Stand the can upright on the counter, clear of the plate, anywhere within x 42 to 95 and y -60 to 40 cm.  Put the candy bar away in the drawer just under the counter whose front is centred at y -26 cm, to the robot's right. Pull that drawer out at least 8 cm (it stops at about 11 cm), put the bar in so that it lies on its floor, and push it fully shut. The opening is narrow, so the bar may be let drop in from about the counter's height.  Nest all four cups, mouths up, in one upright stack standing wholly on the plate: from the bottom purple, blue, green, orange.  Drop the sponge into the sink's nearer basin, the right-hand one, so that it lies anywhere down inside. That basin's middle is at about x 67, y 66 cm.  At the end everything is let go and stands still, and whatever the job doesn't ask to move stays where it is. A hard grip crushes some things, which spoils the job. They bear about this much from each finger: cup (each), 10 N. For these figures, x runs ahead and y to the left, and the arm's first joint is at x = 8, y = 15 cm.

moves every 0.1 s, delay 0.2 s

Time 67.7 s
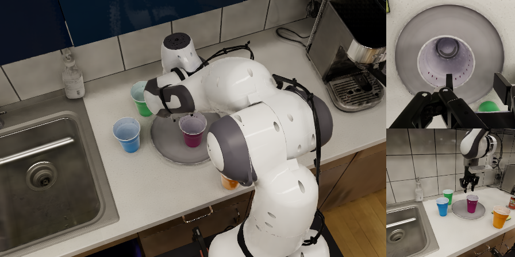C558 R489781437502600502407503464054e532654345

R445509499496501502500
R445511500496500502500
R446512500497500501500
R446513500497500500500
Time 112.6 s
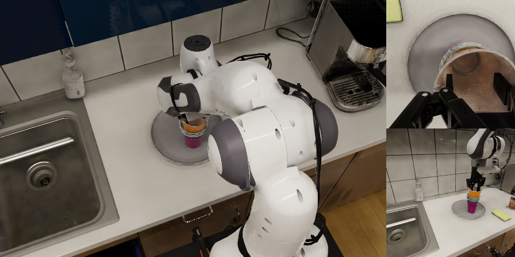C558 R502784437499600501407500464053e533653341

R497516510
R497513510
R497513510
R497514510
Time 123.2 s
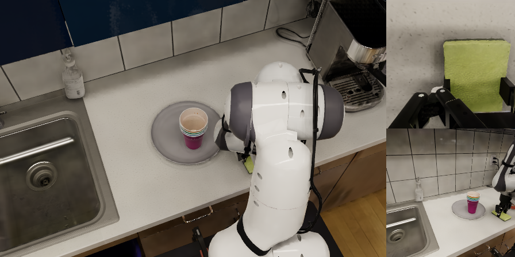C558 R551823424499600500408499461059e543663361

R475464483505500501490
R463472474505500502490
R455479470505501502490
R451486471505502502490
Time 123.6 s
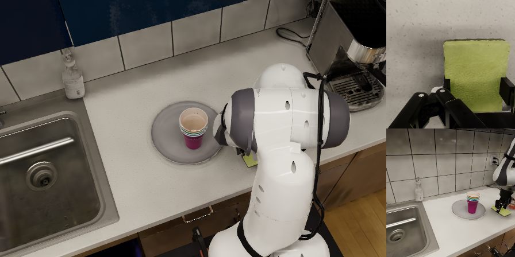C558 R548815424498600503408500460059e542659355

R452491472505502501490
R453495474505503501490
R454497476505503501490
R454498478504503501490
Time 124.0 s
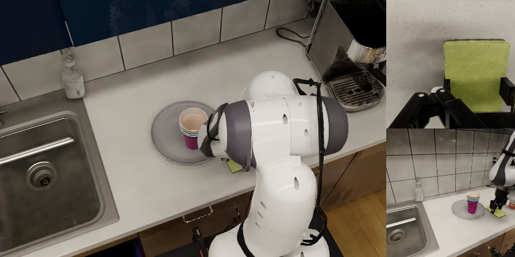C558 R534811417496600506409499459059e538655347

R455498479504503500490
R454497482503503500490
R453497483503503500490
R455497485503502500490
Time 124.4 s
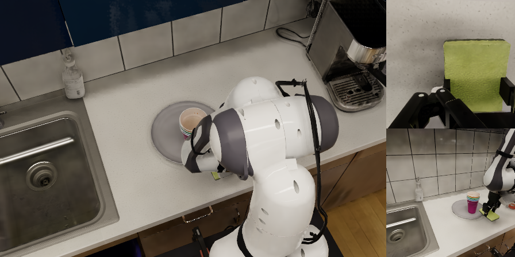C558 R517812411495600509409499459059e534655345

R456498487502502500490
R456498488
R456499490
R454499494500502499490
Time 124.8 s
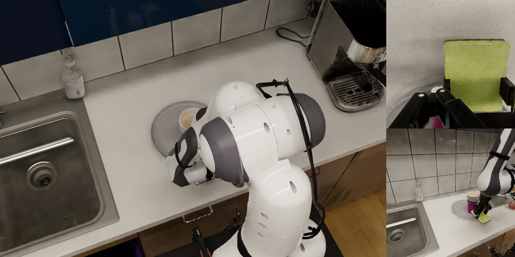C558 R504812407495599509409499459059e529655344

R453500496
R454502497498502498490
R454504499498502498490
R454506500498502497490
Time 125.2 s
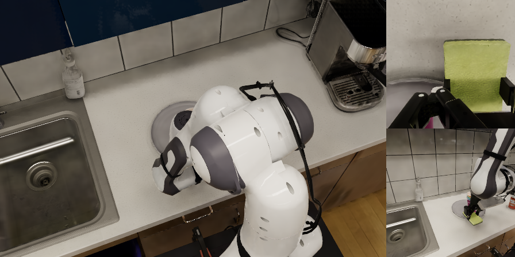C558 R490810404494599509409499459059e525655342

R454507501498502497490
R453507501498502497490
R453507502498502497490
R453507502498502497490
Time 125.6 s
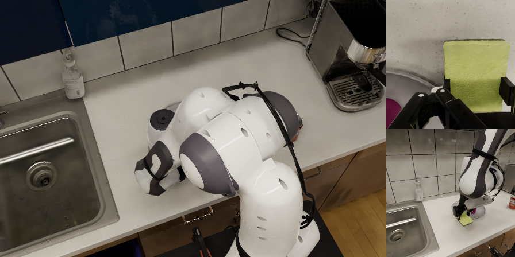C558 R474810403495600507409498460059e519656342

R452507501498502497490
R451507501499502497490
R451507500499501497490
R450506499
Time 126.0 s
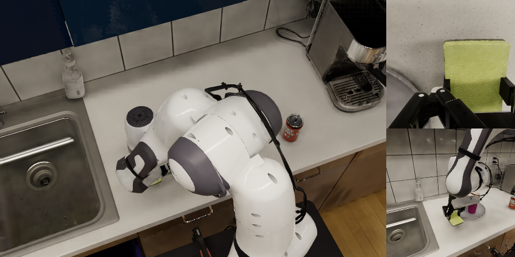C558 R460810403496600505408498460059e513659344

R450506499
R451506499501502498490
R451506499502502498490
R451506499502502498490
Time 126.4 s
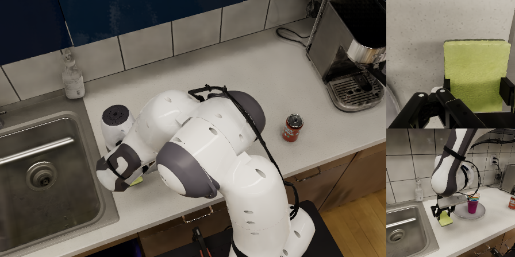C558 R447809402496600504409498460059e508661344

R451506498502502498490
R451506498502502498490
R451507498502502498490
R451508498502502497490
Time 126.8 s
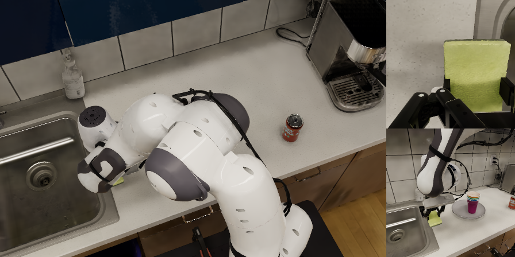C558 R430808401495600505408498460059e501665345

R451510499501501497490
R450511499500501497490
R450513499500502497490
R449515499500502497490
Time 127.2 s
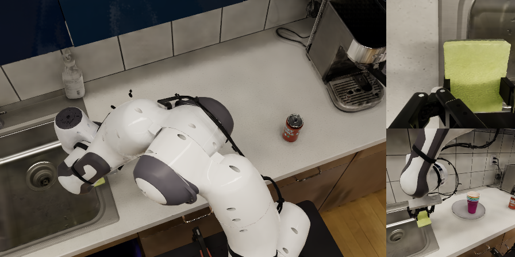C558 R416807400495600505409498460059e495670345

R449517499499502496490
R449519498499502496490
R450522499498502496490
R455525499498502497490
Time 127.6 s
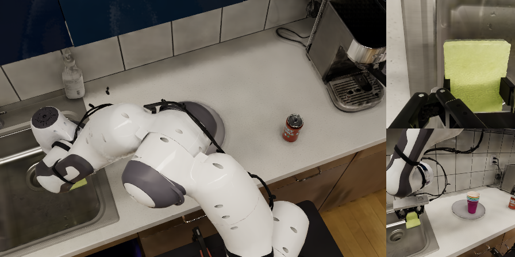C558 R402808399496600503409498459059e489677347

R463525500499502497490
R471527500499503497490
R477527499499503497490
R481526498499503498490
